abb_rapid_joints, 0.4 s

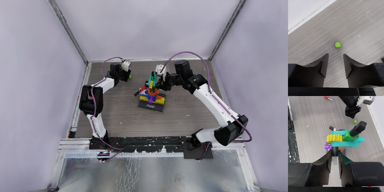R joints 29 78 80 -40 -35 -33, 280 -51 286, 28 82 -50, 96 -25 13, 18. L joints -11 111 72 5 12 18, 511 178 94, 75 -36 -56, -52 -84 -14, 44. Camera -164 11 956, 49 2 -87, -1 -100 -3
T_ROB_R: MoveAbsJ [29.4,78.1,80.2,-39.9,-34.7,-32.5], vmax, fine, tool0;
T_ROB_R: g_MoveTo 17.8;
T_ROB_L: MoveAbsJ [-11.5,111.3,72.4,4.6,12.1,18.1], vmax, fine, tool0;
T_ROB_L: g_MoveTo 44.3;

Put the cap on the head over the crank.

T_ROB_R: g_MoveTo 0.0;
T_ROB_L: MoveAbsJ [-13.1,120.3,85.2,-9.9,5.5,6.1], vmax, fine, tool0;
T_ROB_L: g_MoveTo 43.8;
